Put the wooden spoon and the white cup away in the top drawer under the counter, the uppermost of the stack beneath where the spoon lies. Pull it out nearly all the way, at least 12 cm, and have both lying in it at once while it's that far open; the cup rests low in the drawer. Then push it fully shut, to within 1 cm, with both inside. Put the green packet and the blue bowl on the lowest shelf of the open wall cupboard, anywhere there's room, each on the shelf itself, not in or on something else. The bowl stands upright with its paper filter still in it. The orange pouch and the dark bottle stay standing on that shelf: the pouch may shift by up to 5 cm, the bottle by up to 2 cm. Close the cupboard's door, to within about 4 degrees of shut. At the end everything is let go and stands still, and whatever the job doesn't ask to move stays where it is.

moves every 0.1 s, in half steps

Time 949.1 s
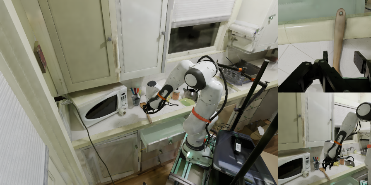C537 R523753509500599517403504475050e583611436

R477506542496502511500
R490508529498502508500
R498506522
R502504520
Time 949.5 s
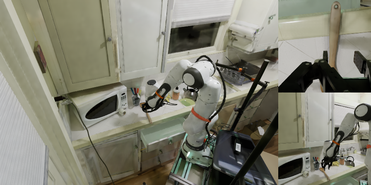C537 R521753511497599516403502475050e582611439

R502504520
R502502520
R502504515
R503504511
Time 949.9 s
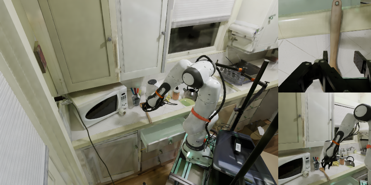C537 R521753513496599516403500476050e582612440

R500504504
hold
hold
hold
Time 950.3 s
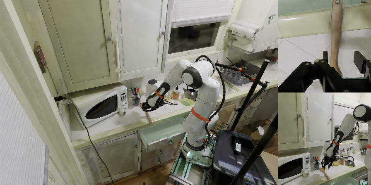C537 R521754513496599515403500476050e581612441

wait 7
R499524502
R499550506
R499576509
R502598513
R501604517
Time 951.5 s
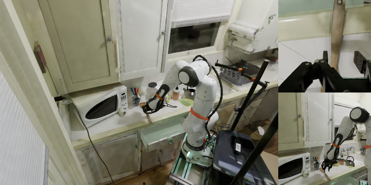C537 R522762514495599515403499475050e578615447

R498602520
R494582517
R491562515
R493536512
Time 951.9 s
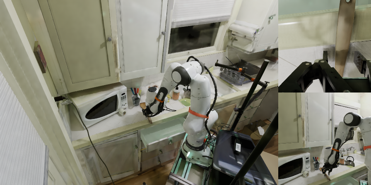C537 R522774515495599514403499475050e572620457

R494518510
R498508508
R499504506
R500504504
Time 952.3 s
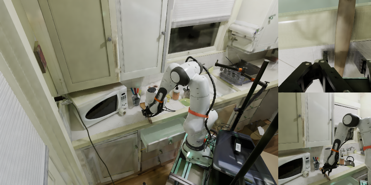C537 R521775516495599515403499475050e571621458

R501504503
R501504503
hold
hold
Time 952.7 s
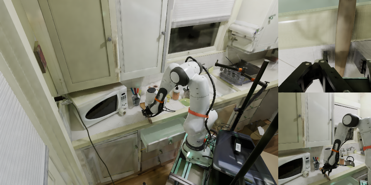C537 R521775516496599515403500476050e570621458

hold
hold
hold
hold
R501500498500498500460
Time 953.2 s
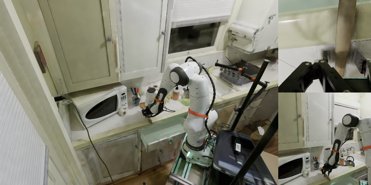C537 R521776516496599515403500476049e570622458

R501500498500498500460
R501500498500498500460
R501500498500500500462
R501500498500500500472
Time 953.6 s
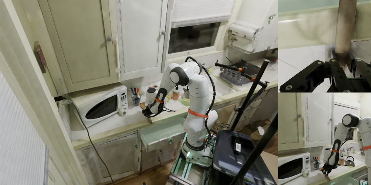C537 R521776516496599515403500476021e570621458

R501500498500500500479
R501500498500500500479
R501500498500500500479
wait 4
R513472487498504499490
R524444475498508499490
R546402458498528496490
R566366441495546492490
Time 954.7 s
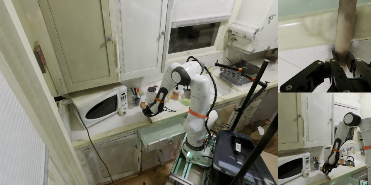C537 R523771515497599515402500482021e573619454

R572370438496566491490
R570390437496580491490
R570422435495588492490
R570448435495592492490
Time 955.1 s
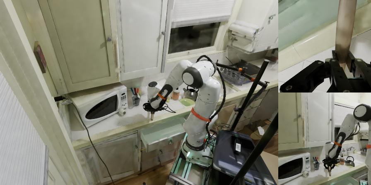C537 R531757509506599513402504520021e583611439

R568468422494594494490
R568480410494594494490
R562492402496594495490
R556500399498594496490
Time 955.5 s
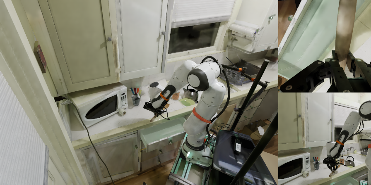C537 R539756500513599508418506557021e587610433

R549518403498592499490
R545534410497590501490
R535568435496570507490
R522598460497550512490
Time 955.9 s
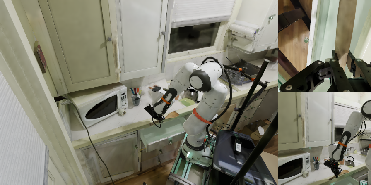C537 R544763487513599501451505587021e587610432

R515626479497530517490
R509644489498520520490
R508654495497514521490
R505658499493510524490
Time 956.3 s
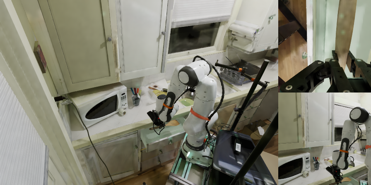C537 R545780485502600501460499592021e578616449

R504652498489508522490
R499644502489504519490
R497624510492502514490
R493606512494500510490
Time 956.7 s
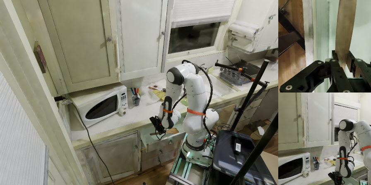C537 R546799483493600497463500593021e568631471

R492590514496498507490
R493580512499498506490
R493566512
R496556511
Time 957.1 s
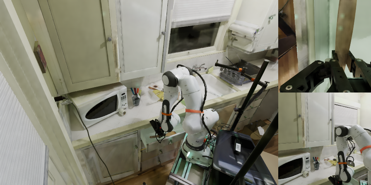C537 R546809483491599496464500593021e564642480

R497538510
R497524510
R497512510
R497506510
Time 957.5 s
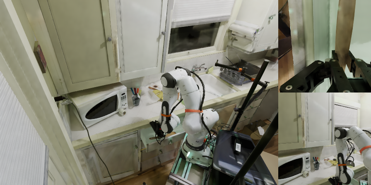C537 R546813483490599496464500593021e563647483

R498504508
R498504508
R499504506
R500502504
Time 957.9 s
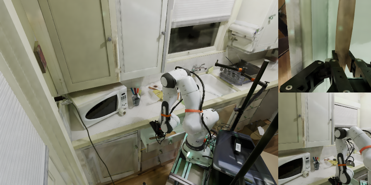C537 R545813484490599496463500593021e563647483

hold
hold
hold
hold
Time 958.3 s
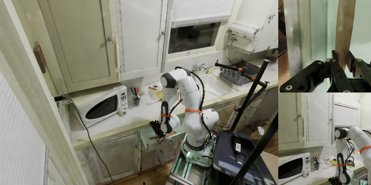C537 R545813485490599497462500593021e563647483

hold
hold
hold
hold
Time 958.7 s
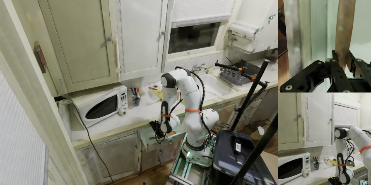C537 R545813485490599496463500593021e563647483

hold
hold
hold
hold
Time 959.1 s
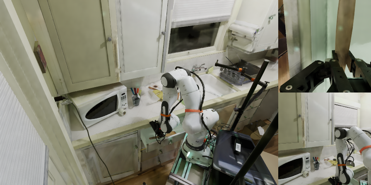C537 R545813485490599496463500593021e563647484

R501500498500498500514
R501500498500498500511
R501500498500500500511
hold
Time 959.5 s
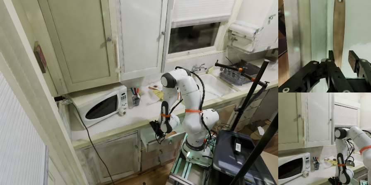C537 R545813485490599496463500593032e563647484

hold
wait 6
R500468500499500497500
R502436501501500494500
R502396501505500484500
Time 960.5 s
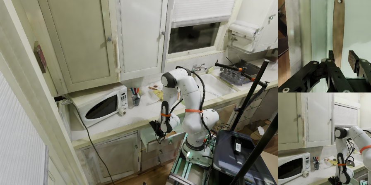C537 R545812485490599497462499593032e563646483

R504360500509500473500
R501336498510496471500
R495322492512492472500
R476322490510470487540
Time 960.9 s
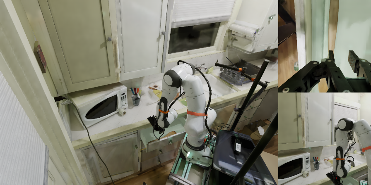C537 R545794487503600502458500591033e564626461

R463332492504452500540
R452352494504434498540
R452368506506424490531
R441374513511416486522
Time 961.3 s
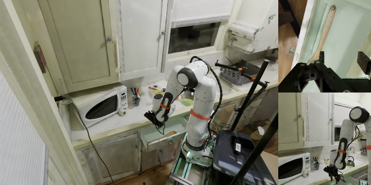C537 R537774487503600506432498573066e577613443

R426374518513414487513
R406376528514412492500
R393380534515410498500
R379402546516408500500
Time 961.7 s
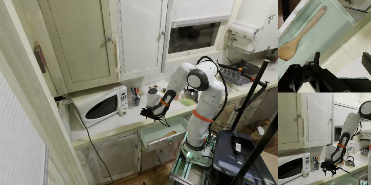C537 R525760490501599514409495542075e585610434

R370426557516408500500
R358458569514410499500
R346482578514410499500
R336504583518412501500
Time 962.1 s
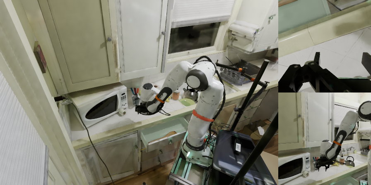C537 R504749500489597521401490491075e581611435

R329518586522412502500
R328524583527414502500
R330524584529416501500
R349518577528428500500
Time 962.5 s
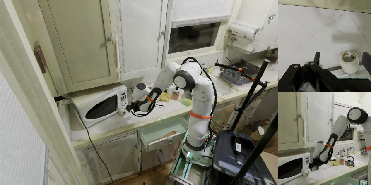C537 R482751510476594526414492450075e568617444

R370514573526438499500
R401510560520454498500
R424506548515466498500
R450502533511478497500
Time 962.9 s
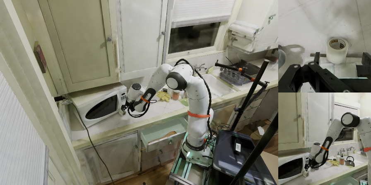C537 R469753517471591528427498432075e560622450

R466498522507488500500
R477496514504492500500
R482494510504494500500
R485494510503494499500
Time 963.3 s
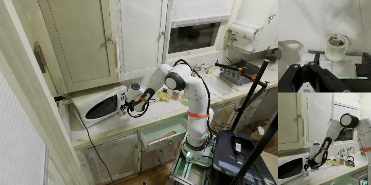C537 R467753518470591529429499430075e559624451

R486494508
R488496509
R494500506
R498502503
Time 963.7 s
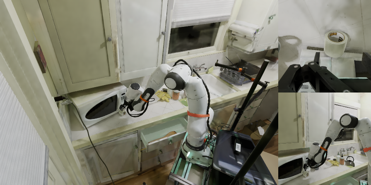C537 R466752519469590529430499428075e558624452

hold
hold
hold
hold
hold
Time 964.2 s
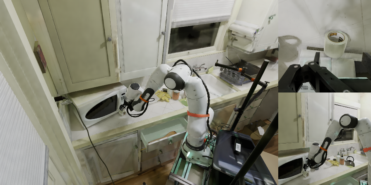C537 R465753519469591529431499428075e558624452

hold
hold
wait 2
R493520508500502500500
R485544514500504500500
